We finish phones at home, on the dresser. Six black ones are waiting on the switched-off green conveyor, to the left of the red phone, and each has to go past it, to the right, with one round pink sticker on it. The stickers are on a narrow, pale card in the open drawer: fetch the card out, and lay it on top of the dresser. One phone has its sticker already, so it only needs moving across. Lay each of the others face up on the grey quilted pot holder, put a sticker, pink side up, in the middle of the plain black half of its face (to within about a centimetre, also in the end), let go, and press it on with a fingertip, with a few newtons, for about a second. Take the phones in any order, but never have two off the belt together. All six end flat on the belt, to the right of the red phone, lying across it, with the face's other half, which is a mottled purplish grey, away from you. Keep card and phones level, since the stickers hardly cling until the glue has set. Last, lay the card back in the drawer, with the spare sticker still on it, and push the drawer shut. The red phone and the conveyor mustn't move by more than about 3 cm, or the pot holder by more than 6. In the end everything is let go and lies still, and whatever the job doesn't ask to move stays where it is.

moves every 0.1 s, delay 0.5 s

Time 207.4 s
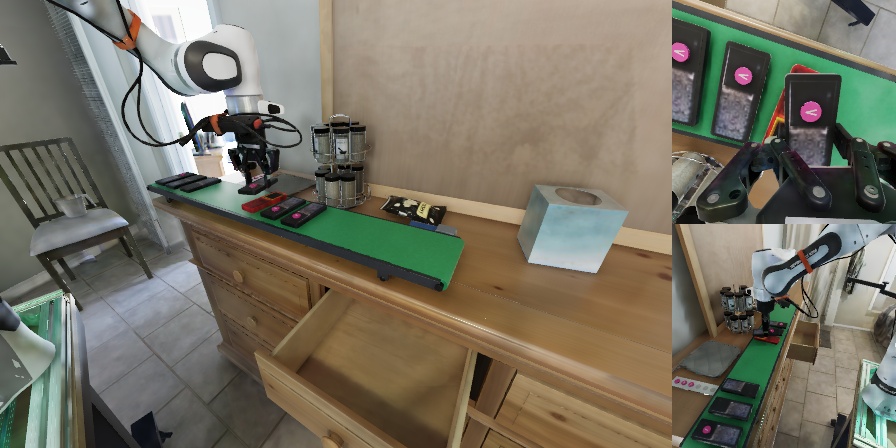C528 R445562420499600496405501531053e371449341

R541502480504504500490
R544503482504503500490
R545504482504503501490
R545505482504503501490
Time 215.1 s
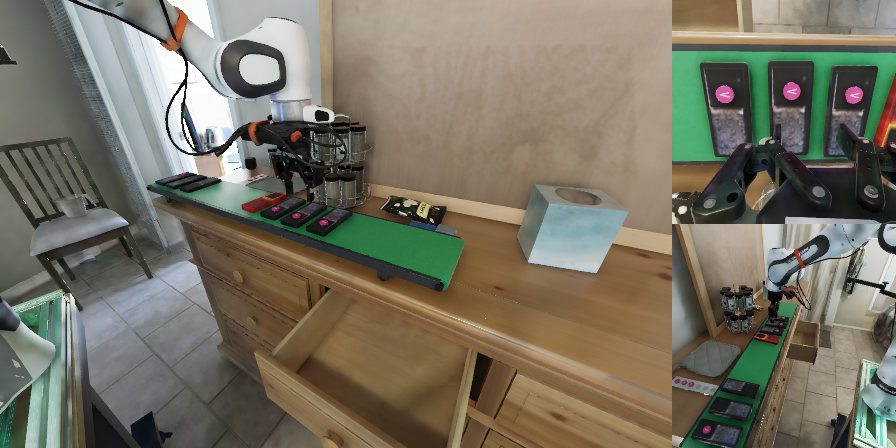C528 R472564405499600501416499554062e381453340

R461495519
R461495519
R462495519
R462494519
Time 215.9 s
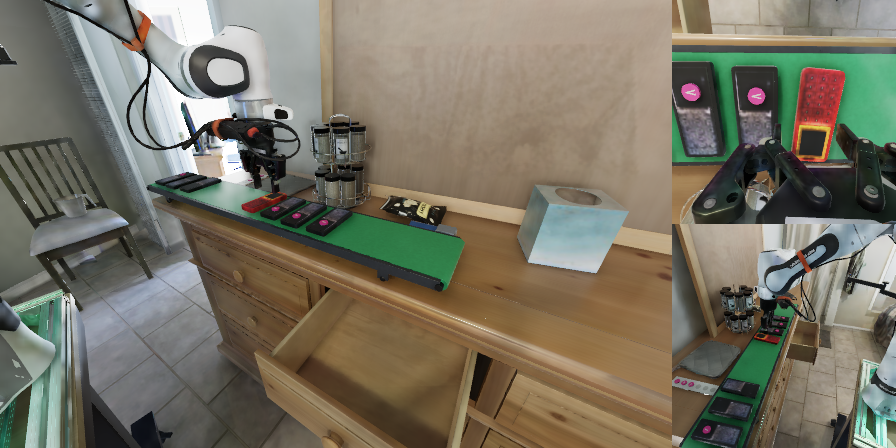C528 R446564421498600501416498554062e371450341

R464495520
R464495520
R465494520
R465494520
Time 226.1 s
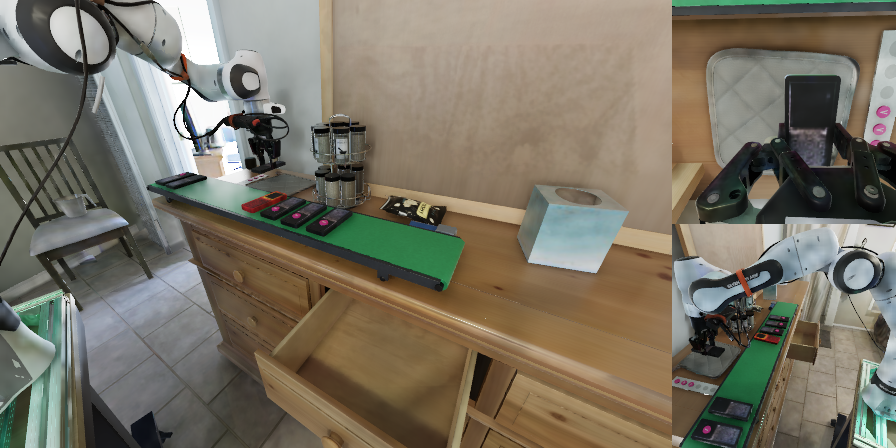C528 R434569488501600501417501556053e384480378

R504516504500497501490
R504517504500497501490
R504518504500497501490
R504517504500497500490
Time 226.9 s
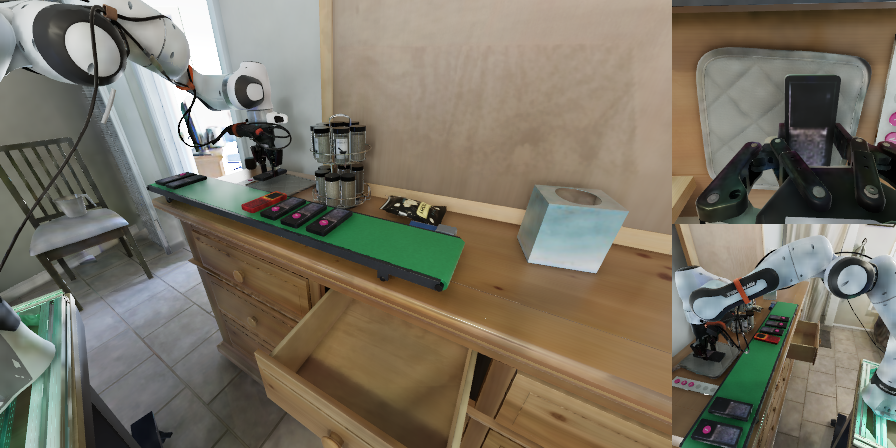C528 R434575488500600499417500556053e385484380

R503509502
R502508502
R502506503
R502503503
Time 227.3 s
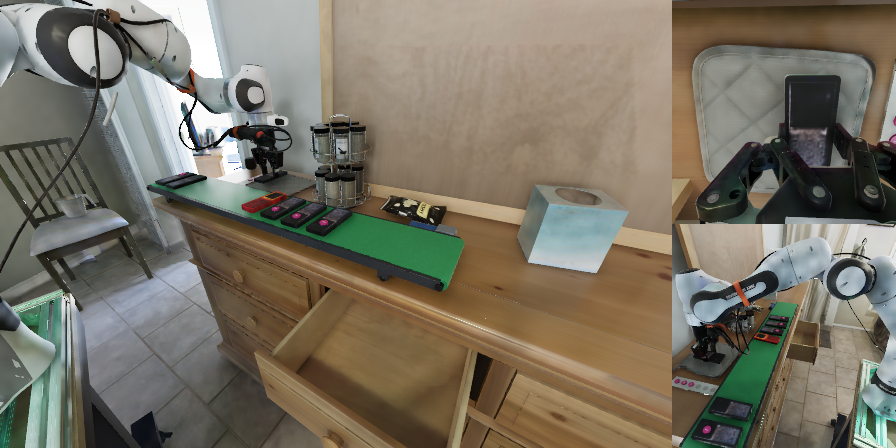C528 R434576488500600500417501556053e386484380

R501500503
R501498502
R500498501
hold
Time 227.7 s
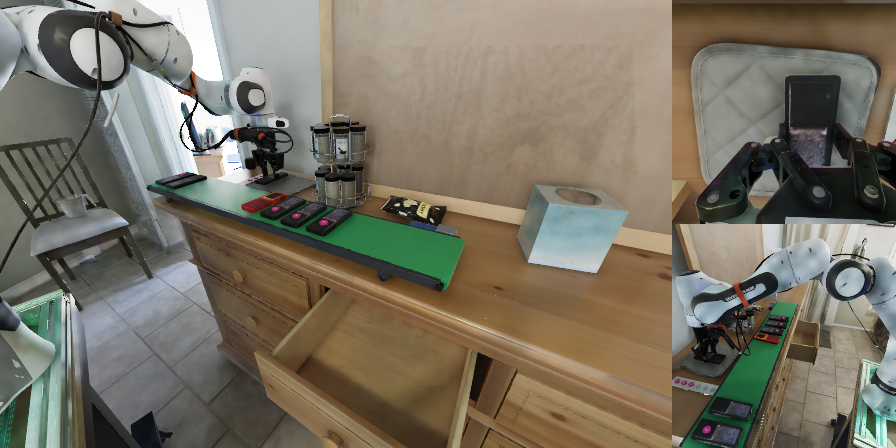C528 R434579488500600499416501554053e386485381

hold
R498500499
R498500499
hold
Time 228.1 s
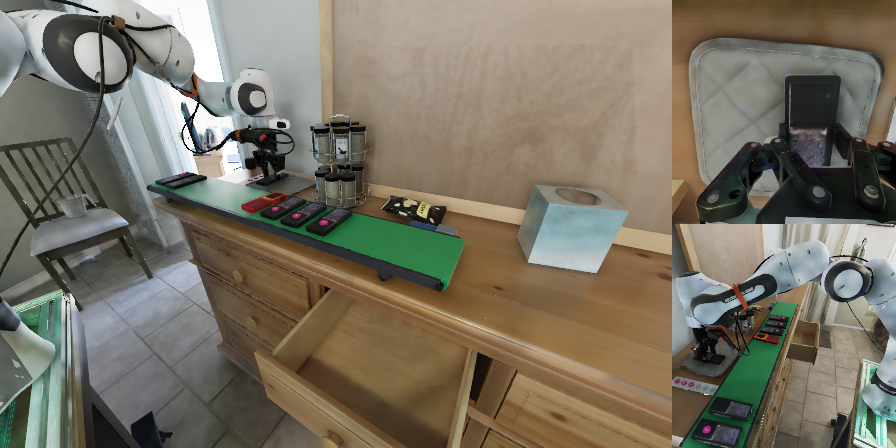C528 R435579489500600500416500554053e386486381

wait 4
R500503499
R500506499
R500509500
R500511500
R501508501
R501505502
R501502503
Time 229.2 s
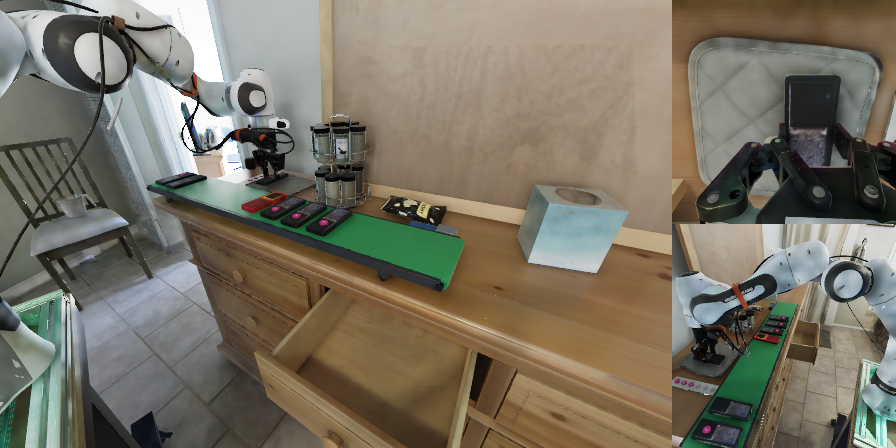C528 R435579489500600500416500554053e386486381

R501500503
R501500504502500500515
R501500503502500500515
R501500503502500500515
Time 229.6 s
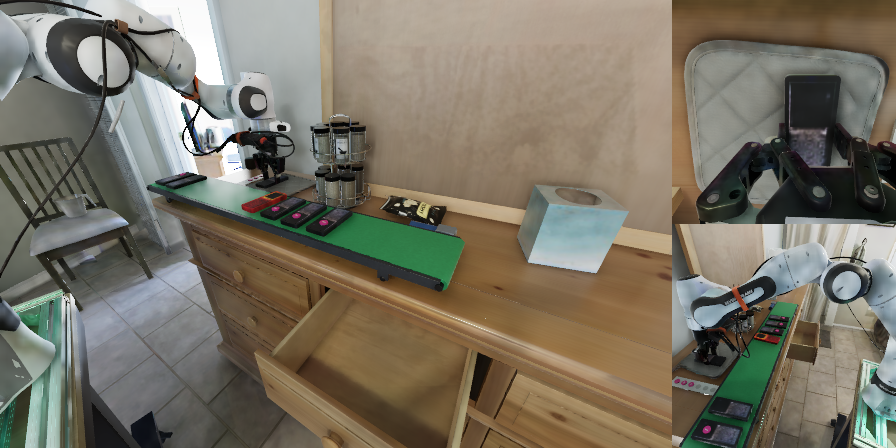C528 R435582488500600498416501554053e387487382

R501501502501500500509
hold
hold
hold
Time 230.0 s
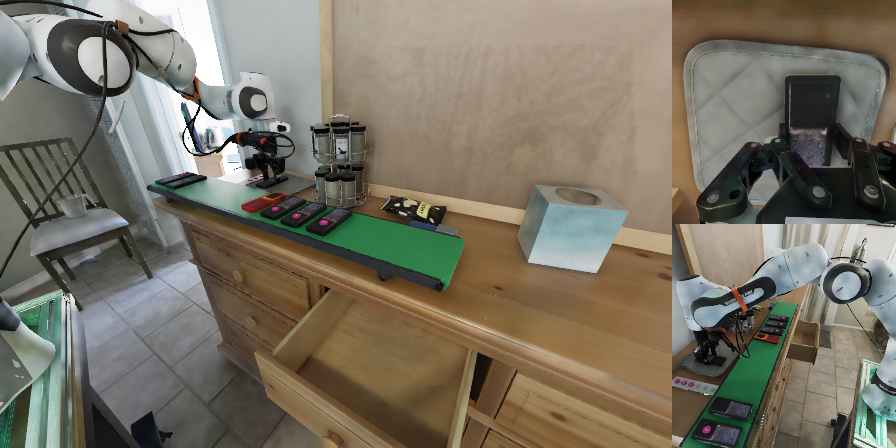C528 R435582488500600499416500554059e387487382

hold
hold
hold
hold
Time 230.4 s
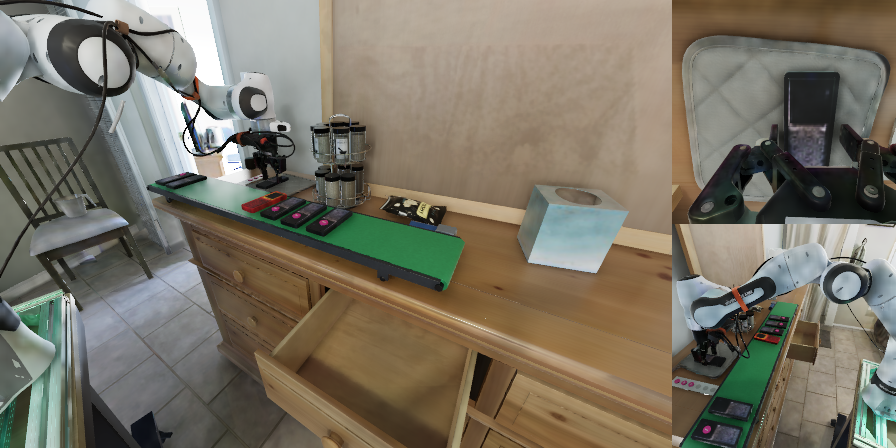C528 R435582489500600500416500554068e387487382

R499492499
R499484499
R494474502
R487467505
R474472510
R463479514
R457488518
R455494519498502502500
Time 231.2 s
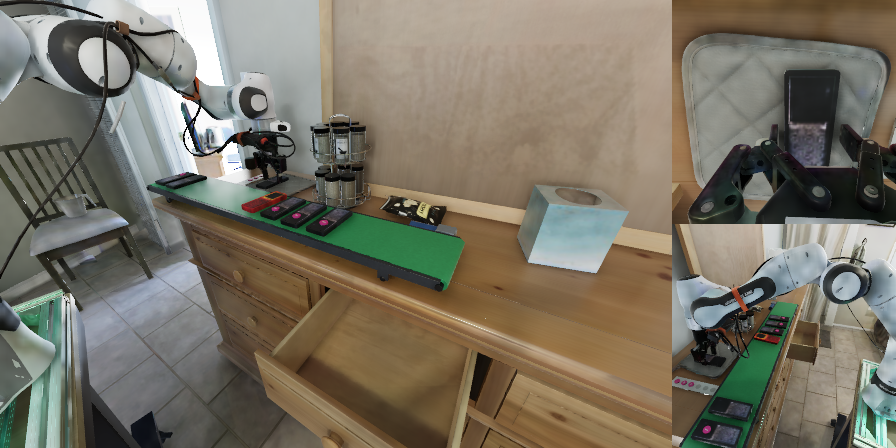C528 R436580490501600501416500554068e386487382

R457496520498503502500
R459498521498503502500
R463499520498503502500
R468500519498503502500
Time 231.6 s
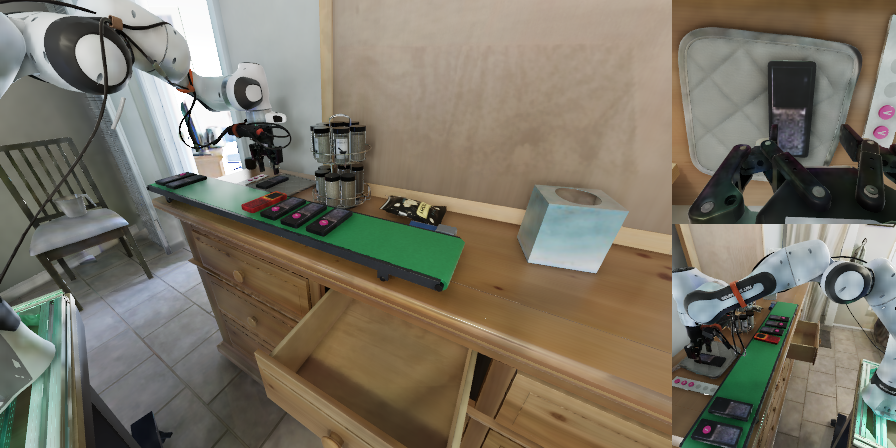C528 R429574495501600502415500552068e383487383

R473500516498503501500
R480505511498503501500
R486508507498503501500
R491510504498503501500
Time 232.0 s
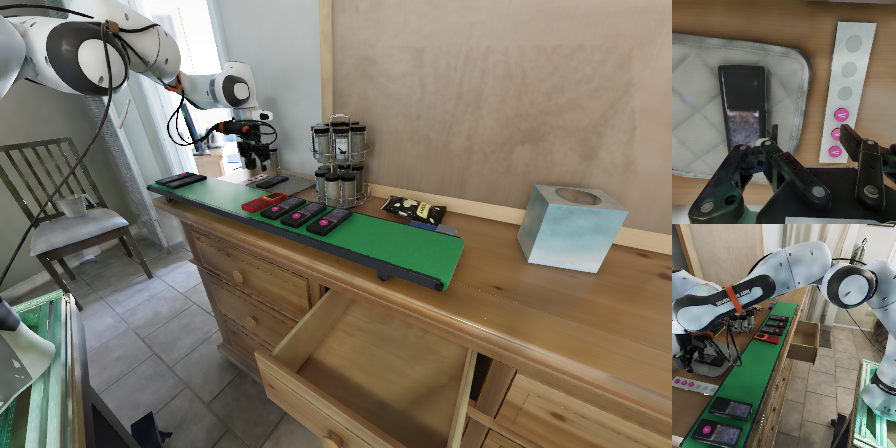C528 R416573501501600502415500552068e379488386

R493509502498503501500
R495506501498503501500
R496505501498503500466
R496505500498502500466
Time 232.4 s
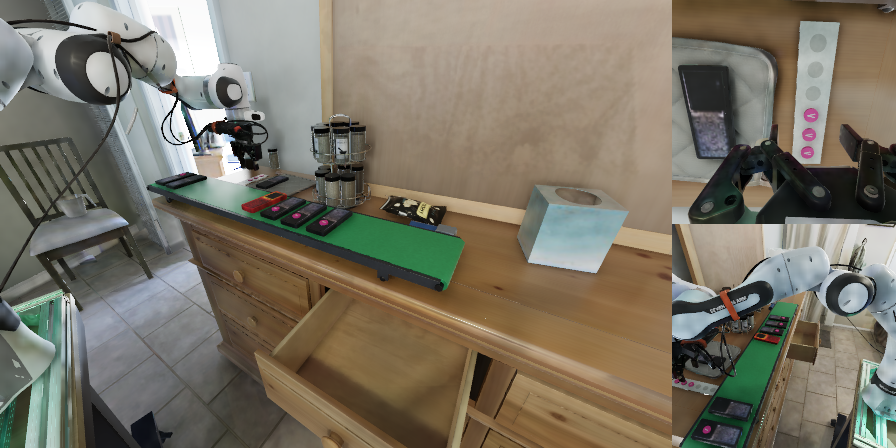C528 R409574506501600502415500552068e376491389

R497507500498502500469
R497507499499502500479
R498504499499502500488
R498502500
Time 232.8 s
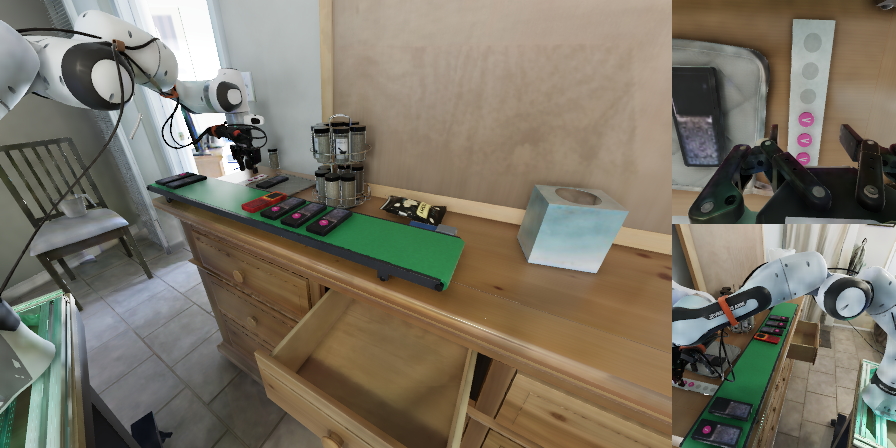C528 R408577506500600501415499552065e376493390

hold
hold
hold
hold
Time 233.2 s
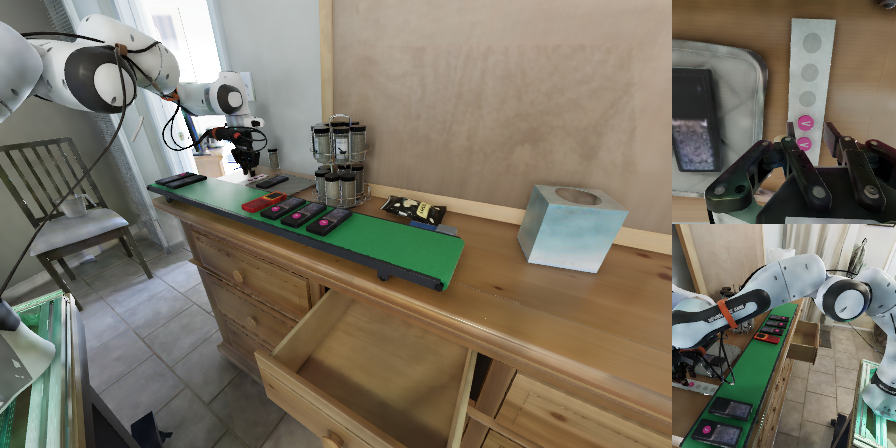C528 R408580506500600500415499552034e376495391

hold
hold
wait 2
R501503499
R501506498
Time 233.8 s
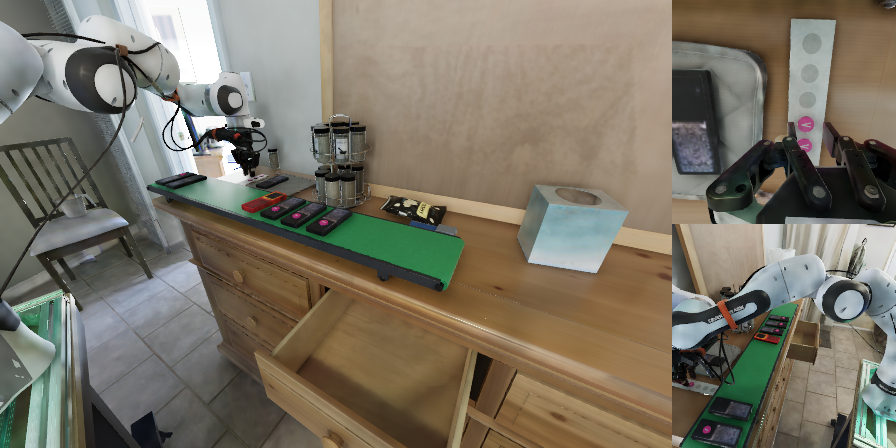C528 R408580506499600500415499553034e376495391

R501506498
R501508498
R501508499
R501509499
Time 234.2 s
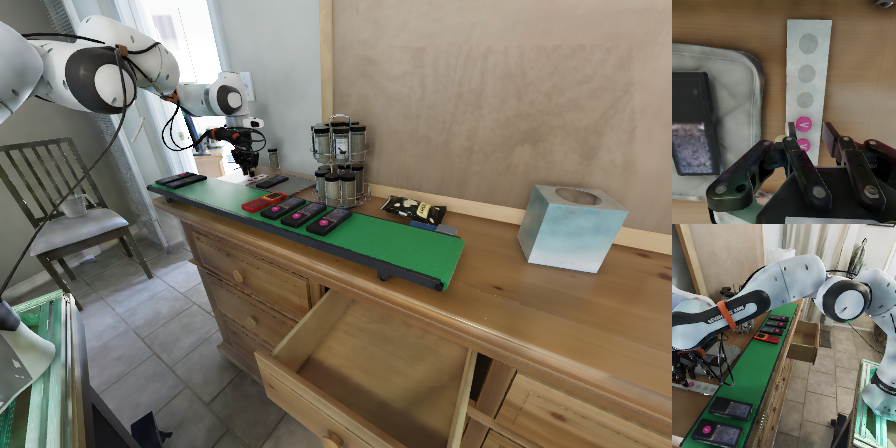C528 R407580506500600500416500554034e376495391

R501509500
R501507499
R501504499
R501502499
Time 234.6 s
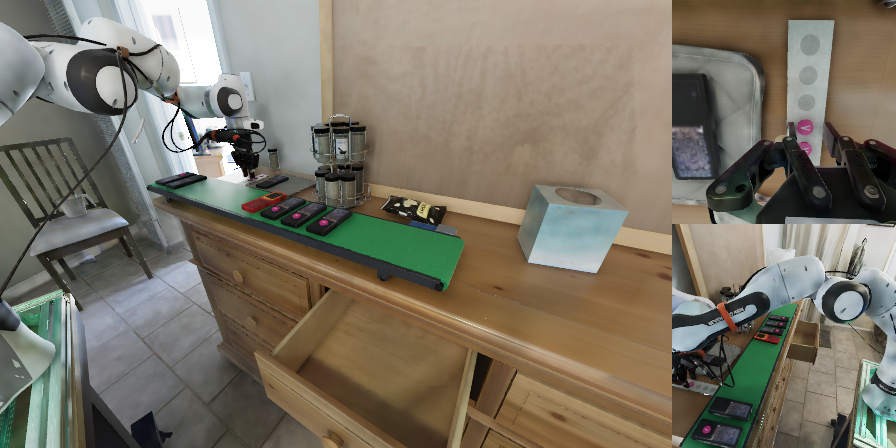C528 R407582506500600499416500554034e376495391

R501501499
hold
R501501499
R501501498
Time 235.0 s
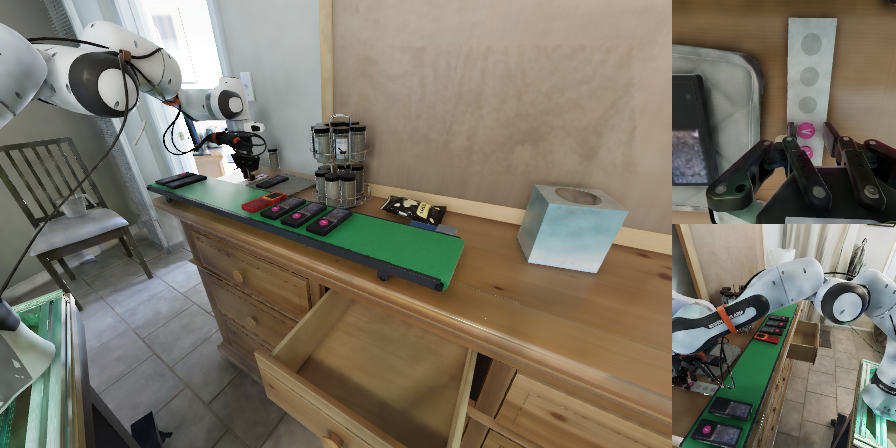C528 R407584506500600499416500554034e376496391

R501501498
R501501497
R501500497
R501499497
R500499497
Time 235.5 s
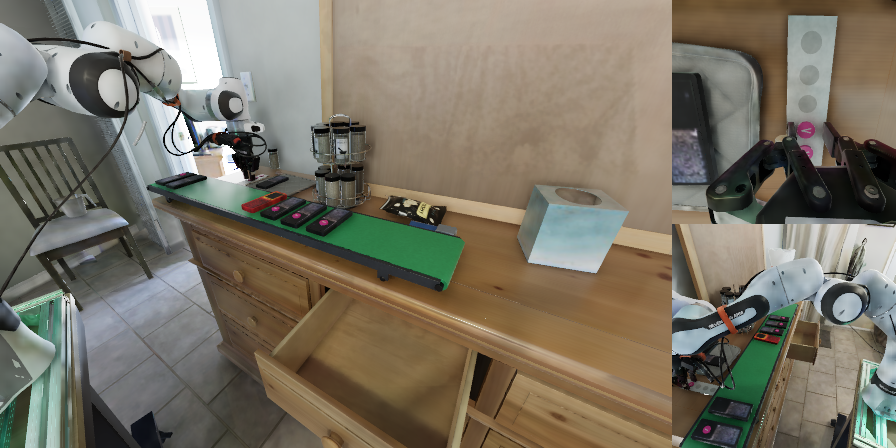C528 R407584506500600500416500554034e376496391

R500499497
R499499497
R499499498499500500466
R499499499499500500466
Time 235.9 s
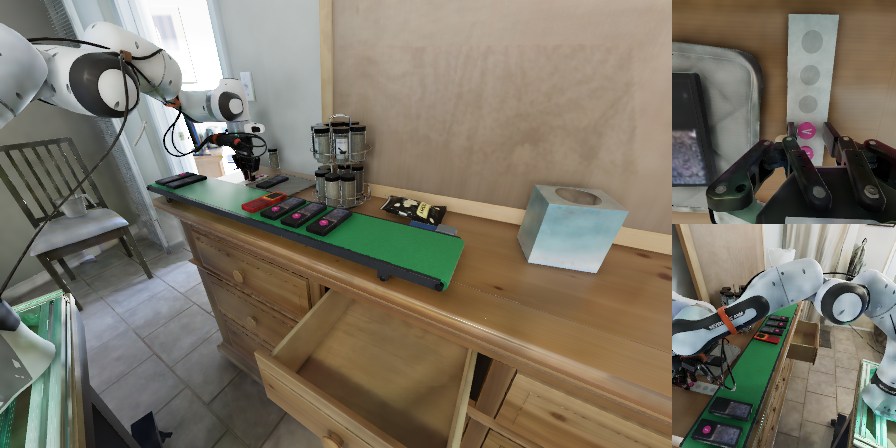C528 R408584506500600500416500554034e376496391

R499499499500500500469
R499500499499500500479
R499500499500500500482
R500500500500500500482
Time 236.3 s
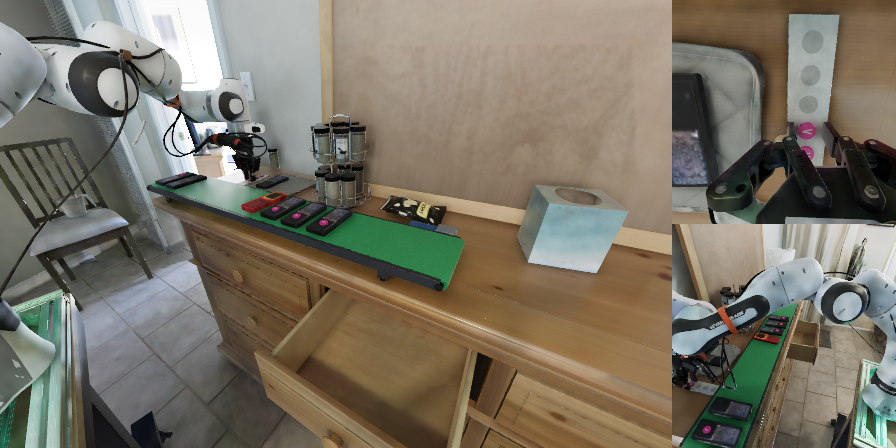C528 R408584506500600500416500554031e376496391

R500500500500500500482
R500500500
hold
hold
